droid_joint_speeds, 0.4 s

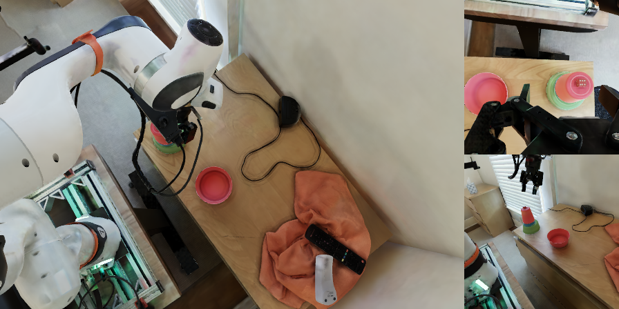R joints 2 -3 14 -127 5 97 6, 370 124 245, -47 -5 -88, -11 99 0, 88. Camera 408 -140 1065, 9 14 -99, 85 -53 0

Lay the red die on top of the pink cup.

done
